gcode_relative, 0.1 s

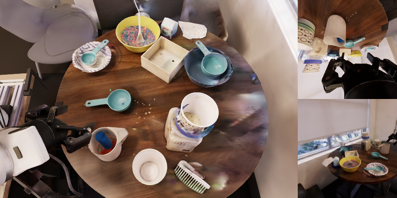R 505 -129 144, 43 62 -66, -82 57 1, 87. Camera 669 -330 619, 4 45 -89, 100 -6 1

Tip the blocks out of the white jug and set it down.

G91 G1 X0.5 Y-13.3 Z-0.5 A1.7 B-1.1 C0.1 S87.0
